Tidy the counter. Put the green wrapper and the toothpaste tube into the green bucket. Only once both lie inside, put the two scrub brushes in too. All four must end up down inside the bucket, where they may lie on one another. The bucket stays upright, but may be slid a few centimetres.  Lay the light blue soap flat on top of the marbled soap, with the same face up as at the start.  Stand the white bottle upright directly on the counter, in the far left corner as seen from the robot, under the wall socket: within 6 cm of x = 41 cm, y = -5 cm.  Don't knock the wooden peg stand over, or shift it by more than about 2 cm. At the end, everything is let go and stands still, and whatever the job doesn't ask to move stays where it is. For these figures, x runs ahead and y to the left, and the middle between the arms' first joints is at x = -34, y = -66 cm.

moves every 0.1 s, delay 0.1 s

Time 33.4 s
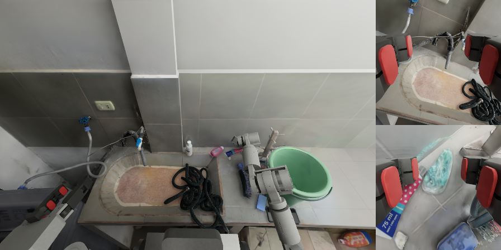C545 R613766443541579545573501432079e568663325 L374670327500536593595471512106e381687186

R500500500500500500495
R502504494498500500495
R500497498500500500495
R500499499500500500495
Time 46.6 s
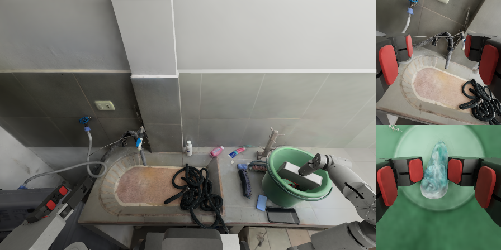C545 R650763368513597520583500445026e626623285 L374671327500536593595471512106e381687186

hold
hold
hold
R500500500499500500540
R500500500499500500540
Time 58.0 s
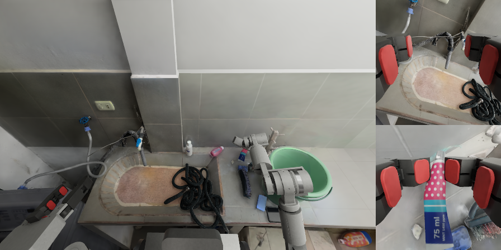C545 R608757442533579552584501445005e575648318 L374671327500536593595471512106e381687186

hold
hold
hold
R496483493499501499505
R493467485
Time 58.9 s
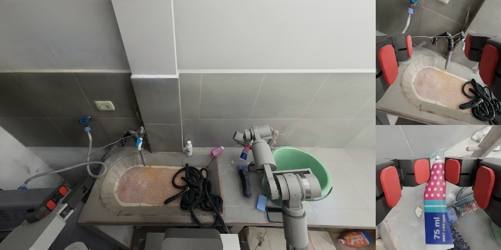C545 R605737432534581547583497445004e575640311 L374671327500536593595471512106e381687186

R506444477496498500500e521484491
R510446475496499501500
R514447473496499501500
R516450471496498502500
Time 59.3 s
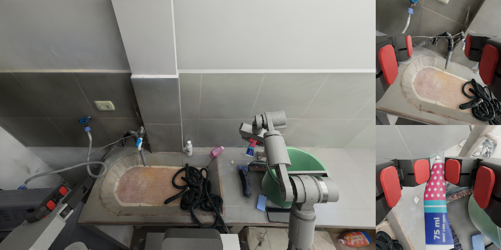C545 R608713422533584543585494447004e582634307 L374671327500536593595471512106e381687186

R523457466496499503500
R529463462497499503500
R535474459497499504500
R539483457498500505500
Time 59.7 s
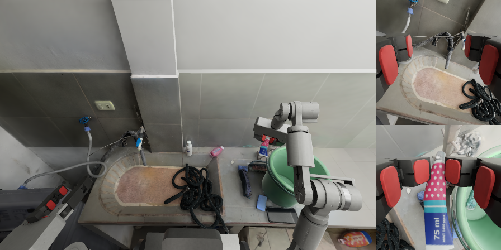C545 R618695407528587540586495450003e591627300 L374671327500536593595471512106e381687186

R542495456498501505500
R542503457498501505500
R539518463497501505500
R536531468497501505500
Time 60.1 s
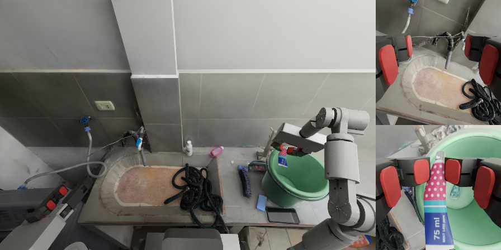C545 R636695388522591536586499449003e605619285 L374671327500536593595471512106e381687186

R529544476497501504500
R523551483497501503500
R517555488497501502500
R512557490497501502500
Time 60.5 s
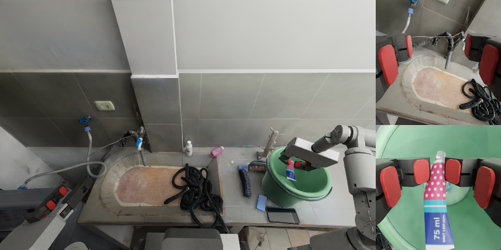C545 R647715378518594531585501448003e616618277 L374671327500536593595471512106e381687186

R511558491497501502500
R509558493498502501500
R506558495e507504510
R503557496499500501500
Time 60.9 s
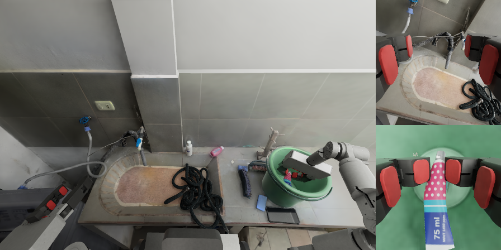C545 R651740374516595527584501446003e623620278 L374671327500536593595471512106e381687186

R501547498
R500539499
R500529500
R500522500
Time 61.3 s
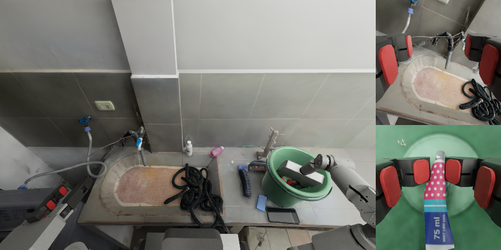C545 R652759373516595526584501446003e626622283 L374671327500536593595471512106e381687186

R501512501
R501503501
hold
hold
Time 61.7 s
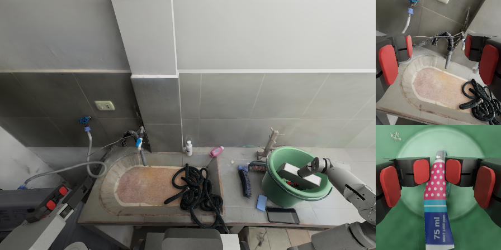C545 R652764373515595526584501446003e627623285 L374671327500536593595471512106e381687186

hold
R500500500500500500540
R500500500500500500540
R500500500500500500540
R500500500500500500540
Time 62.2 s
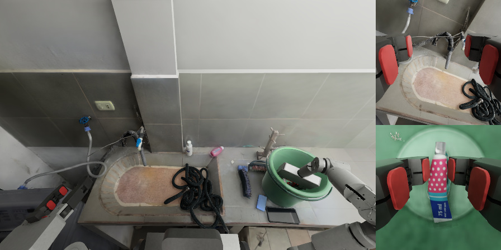C545 R652764373515595526584501446057e627623285 L374671327500536593595471512106e381687186

R499500500500500500540
R500500500500500500531
R500500500500501500508
hold
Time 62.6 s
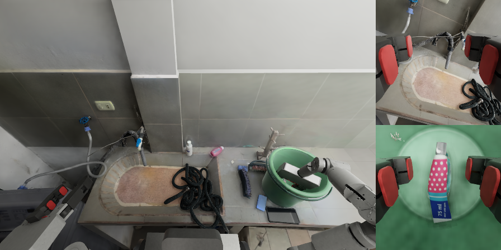C545 R652764373515595526584501446106e627623285 L374671327500536593595471512106e381687186

hold
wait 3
R500482500
R500463500
R499447500501500501500
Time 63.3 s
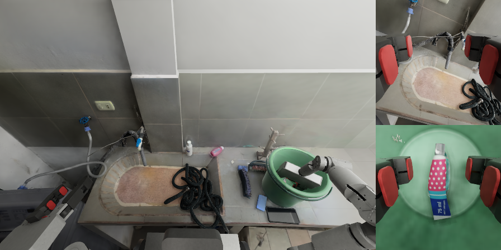C545 R652759373516595525583501445106e626622283 L374671327500536593595471512106e381687186

R499439499502500502500
R497437499503501504500
R495437498504502505500
R492437499504502506500
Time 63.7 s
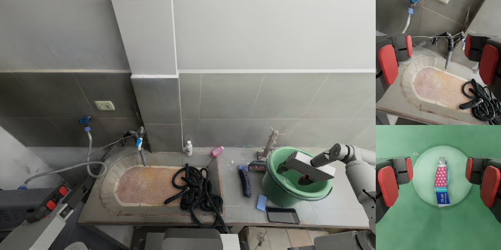C545 R652733373512595529582507444106e624620274 L374671327500536593595471512106e381687186

R489438501504502506500
R481441506504503506500
R474444511505503506500
R464454518504503505500
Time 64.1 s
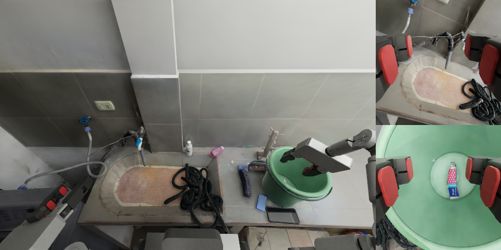C545 R645706375505593535579518442106e621618272 L374671327500536593595471512106e381687186

R457463523503504504500
R452472528502504503500
R449480531501504503500
R447488533501504503500
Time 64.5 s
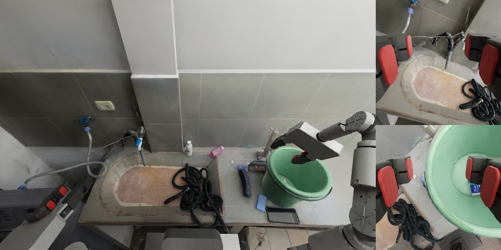C545 R627691386502592540574525438106e612619281 L374671327500536593595471512106e381687186

R446495533501503503500
R448508534500503504500
R451519534500503505500
R456531532499503506500
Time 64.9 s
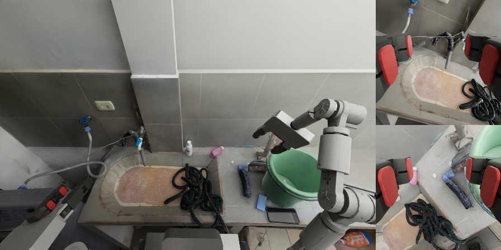C545 R607689400500591541570530435106e603623295 L374671327500536593595471512106e381687186

R461540531497503507500e489518529
R466546529497502508500
R469550527497502508500
R473552525497502508500
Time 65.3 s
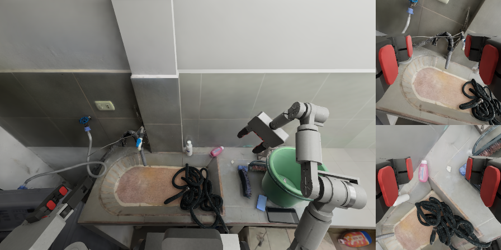C545 R589708414491592538563535431106e598632308 L374671327500536593595471512106e381687186

R475554524497501508500
R477555522498501508500
R479557521498502508500
R483557517498501506500
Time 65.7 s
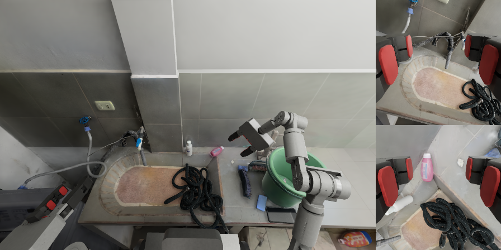C545 R579731425481592535558540428106e600640317 L374671327500536593595471512106e381687186

R486557513499501505500
R493546507
R498536503
R499519501e497505504
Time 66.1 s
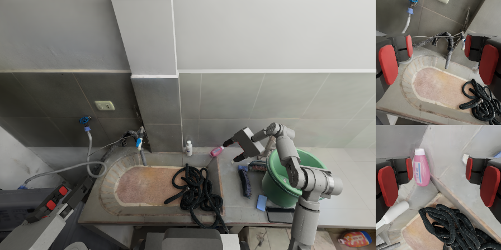C545 R574753429476591534554542427106e601646322 L374671327500536593595471512106e381687186

R500504501
hold
hold
hold
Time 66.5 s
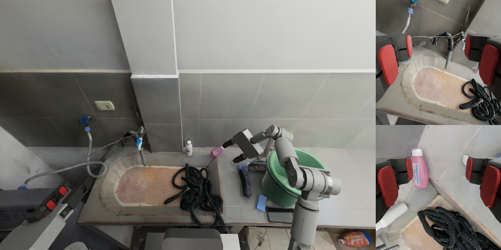C545 R574756429475591534554542427106e601647323 L374671327500536593595471512106e381687186

R500508499499498500500
R500515497499497500500
R501516498
R501515499
R501512499
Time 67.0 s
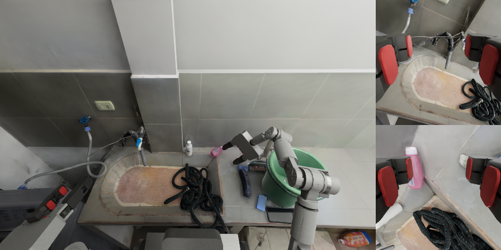C545 R574761429475591533556542428106e602649324 L374671327500536593595471512106e381687186

R501508500
R500506500
R500505500
R500503500
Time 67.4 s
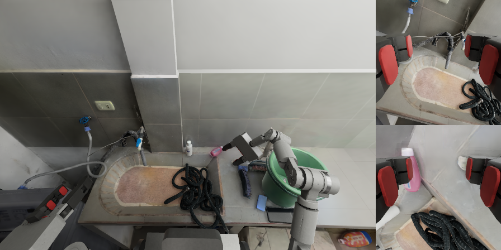C545 R574764429475591533556542428106e602649324 L374671327500536593595471512106e381687186

R500502500
R499501503
R498501505
R496501507
